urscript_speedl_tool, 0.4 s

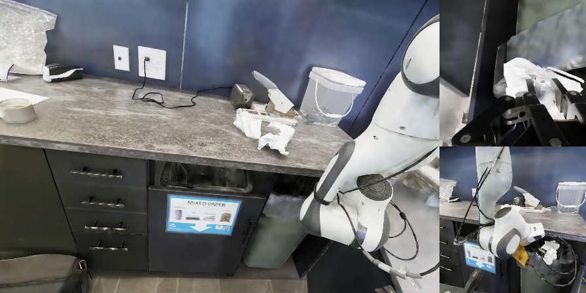R 524 512 524, 37 76 54, -85 3 53, 25. Camera 391, 10 53 84, 98 -18 0

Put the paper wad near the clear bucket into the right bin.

speedl(in_tool([-0.041, 0.098, 0.094, -0.13, -0.38, -0.13]), a=5)
rq_move(255)
